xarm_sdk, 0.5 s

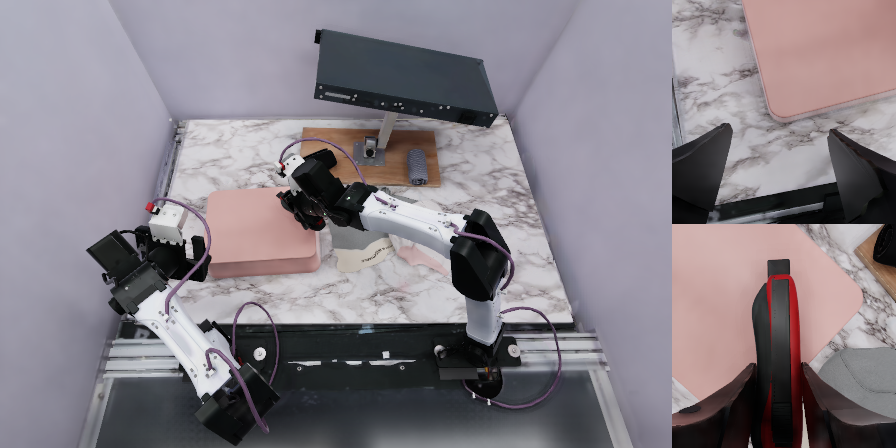R 317 114 154, 53 53 -66, 72 -69 2, 37. L 191 359 185, 81 -16 -56, -20 -98 -1, 80. Camera -167 40 936, 49 -1 -87, -2 -100 0
right.set_servo_cartesian([317.3, 113.7, 154.1, 178.1, -48.3, 47.8])
right.set_gripper_position(349)
left.set_servo_cartesian([190.7, 359.4, 184.8, -179.2, -55.7, -12.2])
left.set_gripper_position(764)

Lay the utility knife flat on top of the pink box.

right.set_servo_cartesian([321.3, 211.3, 162.2, 179.4, -53.4, 58.7])
right.set_gripper_position(0)
left.set_servo_cartesian([190.7, 359.5, 184.8, -179.1, -55.7, -12.2])
left.set_gripper_position(755)
